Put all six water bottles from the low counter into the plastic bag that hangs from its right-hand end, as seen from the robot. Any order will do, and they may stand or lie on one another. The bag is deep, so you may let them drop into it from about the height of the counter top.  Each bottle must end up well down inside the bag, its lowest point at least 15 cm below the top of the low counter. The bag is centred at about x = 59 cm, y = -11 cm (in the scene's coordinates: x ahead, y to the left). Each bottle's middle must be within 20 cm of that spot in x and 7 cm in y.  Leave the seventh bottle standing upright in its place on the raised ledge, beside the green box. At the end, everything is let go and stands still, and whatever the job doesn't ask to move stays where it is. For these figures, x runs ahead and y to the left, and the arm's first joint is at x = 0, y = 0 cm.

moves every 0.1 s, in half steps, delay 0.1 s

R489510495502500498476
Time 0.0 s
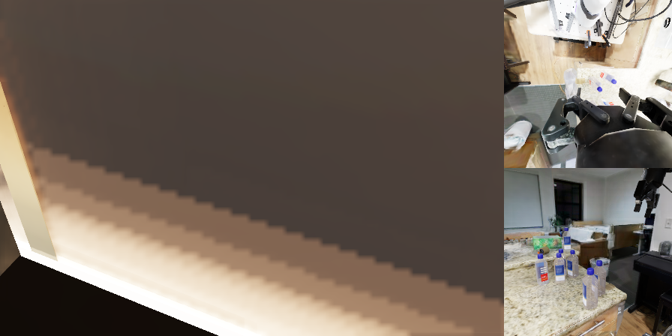C542 R559611495485597480465476410088e664562438

R477522493503500497476
R458538486507502495480
R442552483510504494490
R433558479510504492500
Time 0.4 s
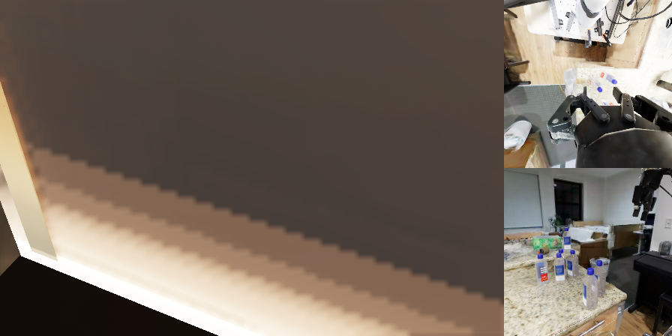C542 R556614494487597482465478409064e662561439

R431562478510504492500
R431560480510506492500
R432560482510506494500
R432560482510506494500
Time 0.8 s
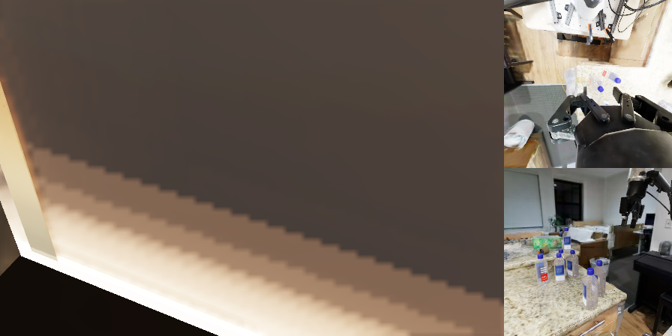C542 R546624490491599487463485408064e656558441

R433560481510506492500
R435560481512506492500
R435560481512506491500
R436562483514506491500
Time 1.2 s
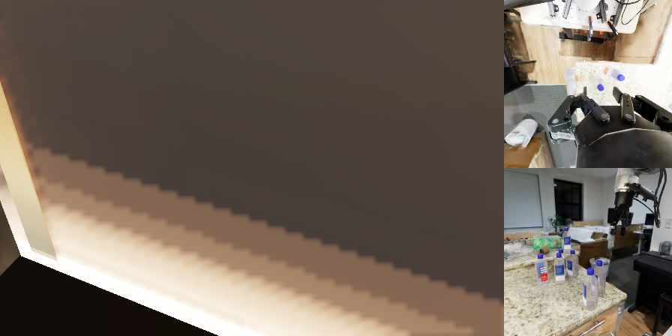C542 R536633487495600492461491408064e648555442

R438564486517506489500
R441568489514506491500
R445566489510504492500
R460550495507504495500
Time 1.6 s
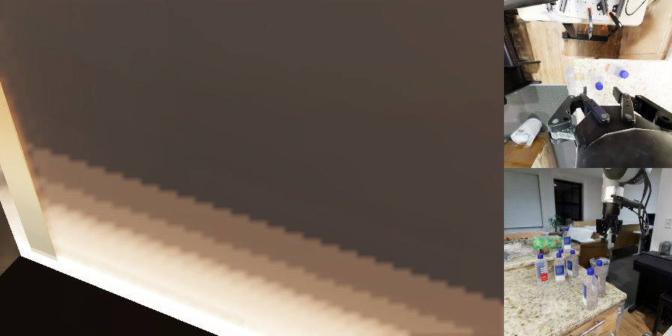C542 R528643484499600498460497409064e639552444

R467544501505502497500
R473536502
R475532501
R478528499
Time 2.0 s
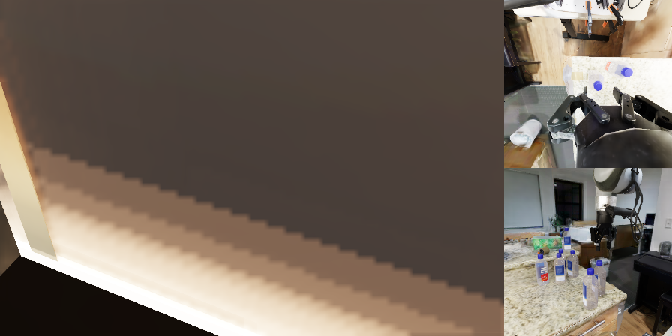C542 R524649483501600498460498409064e633551446

R484522498
R488520499
R492518500
R494518501
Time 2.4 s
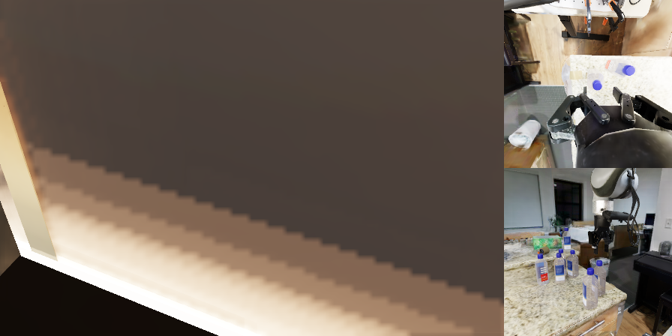C542 R522653483501600498460499408064e630550447

R494520501
R496520501
R496518499
R496512499
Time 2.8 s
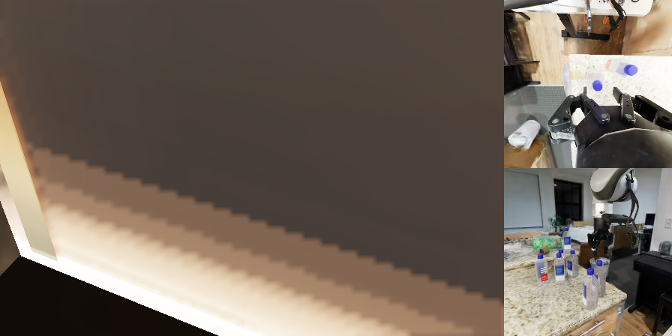C542 R522655483501600498460499408064e629550448

R496506499
hold
hold
hold
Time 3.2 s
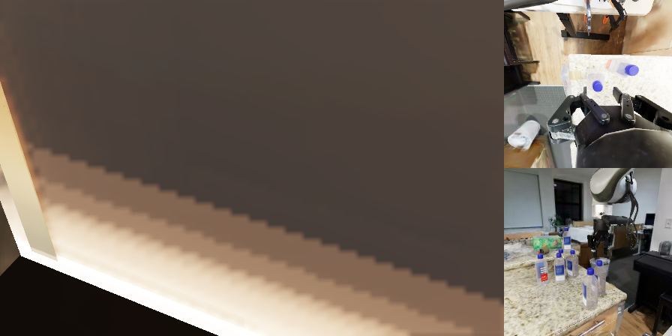C542 R521656483501600498460499409064e628550448

hold
hold
hold
R502520502
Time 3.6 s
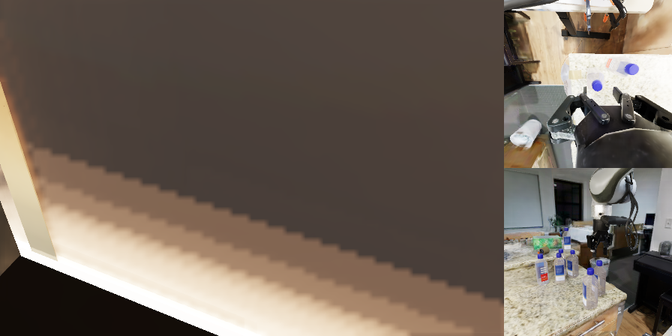C542 R521656482501600500459500409064e628550448

R500538502
R498556502
R496566501
R496560501
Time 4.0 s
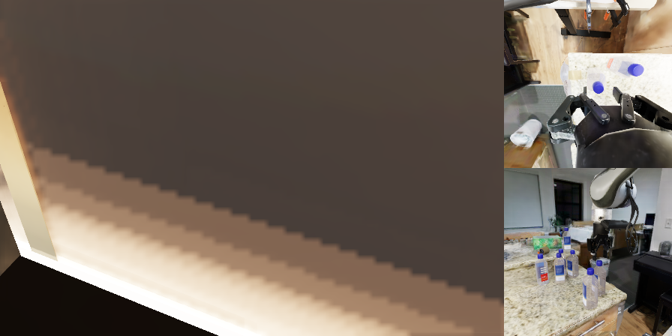C542 R521662483500600500459500409064e626550448

R494548501
R496528501
R496512501
R496504501
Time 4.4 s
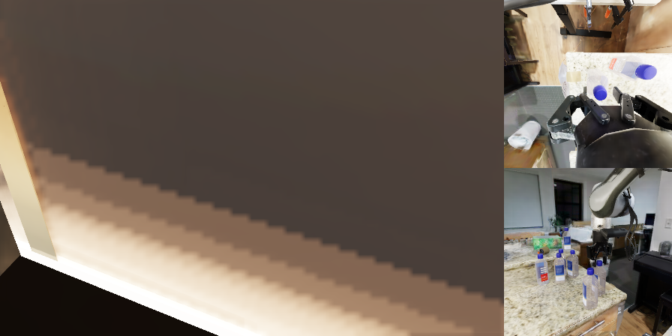C542 R520669483500600500459500409064e622550450

hold
hold
hold
R498500500500500500460
R498500500500500500460
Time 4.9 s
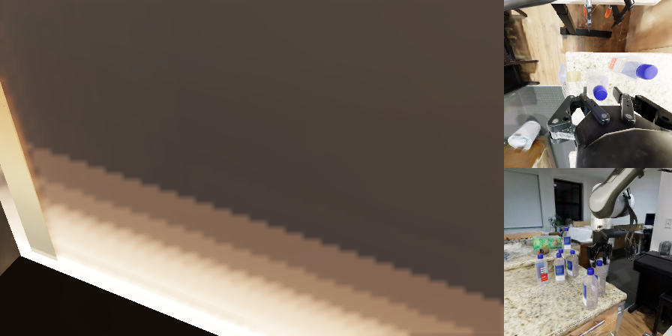C542 R520669483500600500459500409061e622550450

R498500500500500500460
R498500502500500500460
R500500502500500500460
R500500502500500500469
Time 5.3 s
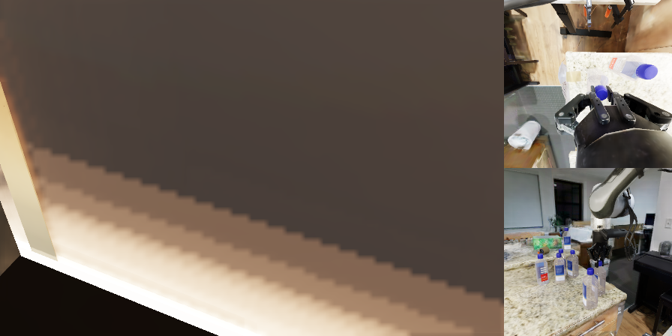C542 R520669483500600500459500409031e622550450

R500500502500500500469
R500500502500500500469
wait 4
R500482500
R500464500
R500448500
R504436499
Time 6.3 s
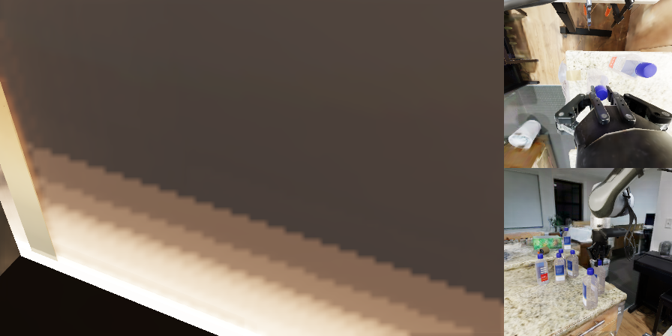C542 R519667483500600500459500409031e622550450

R511446498
R513460497
R517474496
R517484496
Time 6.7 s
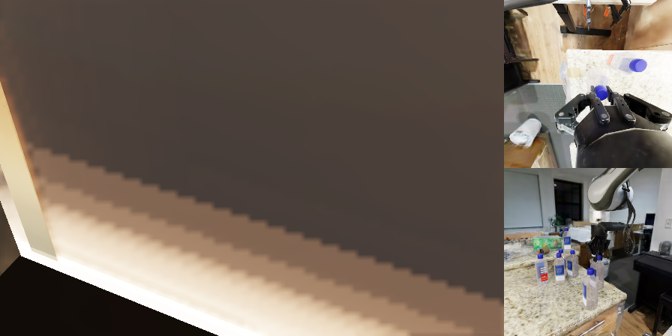C542 R518661483499600500459500409031e624550449

R517486496
R517486496
R513486497
R511490498
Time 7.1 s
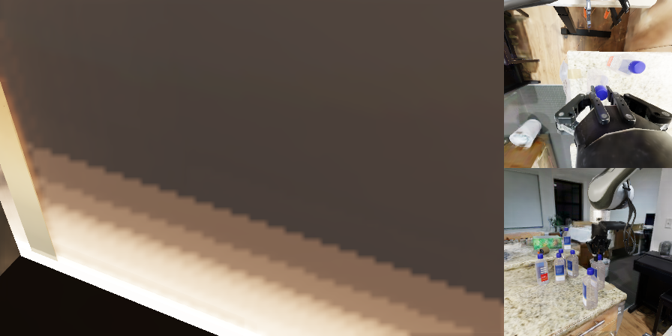C542 R519660483500600500459500409031e625550449

R506494499
hold
R502504500
R502506500
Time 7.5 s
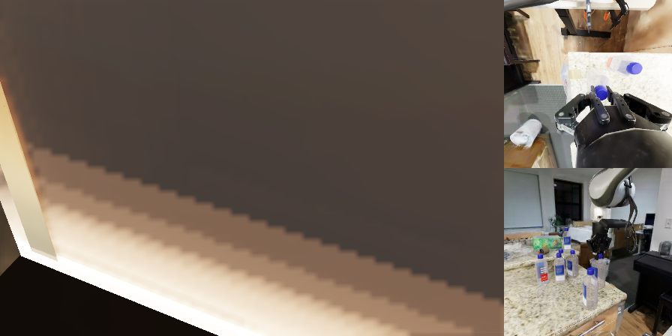C542 R520659483500600500459500409031e626550448

R502506500
R502506502
R500504502
R496502519
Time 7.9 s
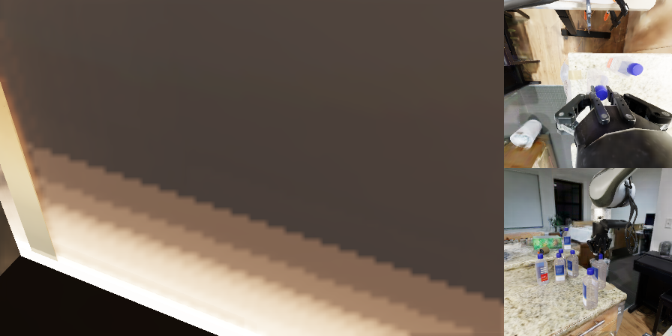C542 R521660483501600500459500409031e626550448

R492500537
R488500563
R481500584
R473502599
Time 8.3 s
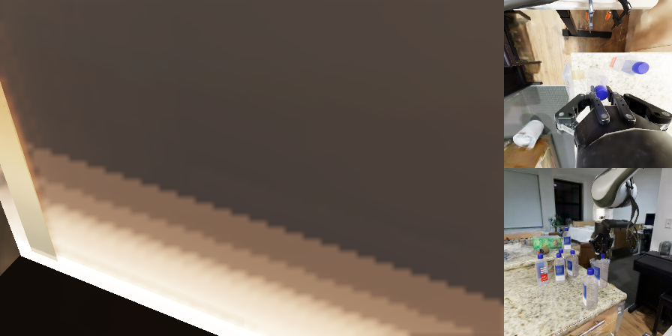C542 R522659489500600500457500410031e625550449

R468504604
R464506605
R462508604
R462508604
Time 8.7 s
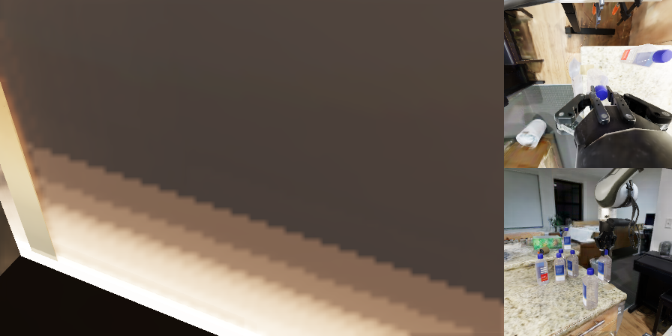C542 R520659503500600500456500410031e620550453

R463508607
R463508607
R463508607
R464516603498494500490
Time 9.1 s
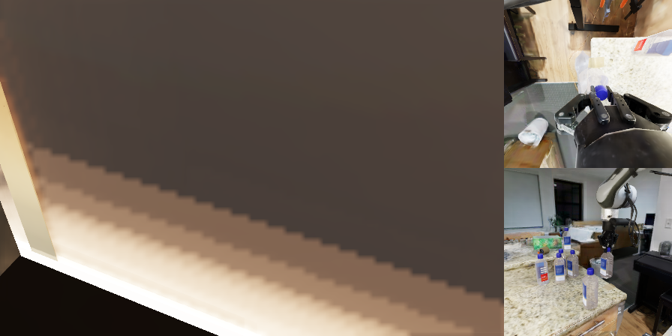C542 R518659517500600501456500410031e613551457

R465526599498494500490
R469554575498494500490
R470572551498494500490
R469566528496494501490
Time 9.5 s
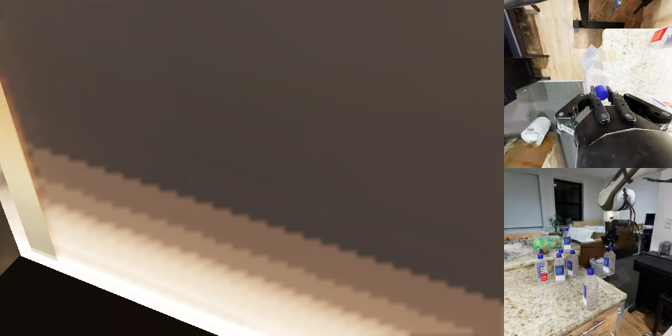C542 R517663529501600502456502410031e606552462

R471564512496494501490
R473556508497496503490
R474552506497496503490
R477548503497496505490
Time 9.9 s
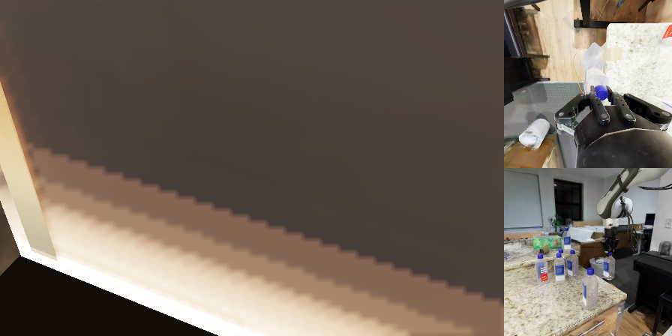C542 R516672531502600501457502410031e601554465

R479538501497496505490
R482534500497494505490
R484530498497494503490
R486530499497494503490
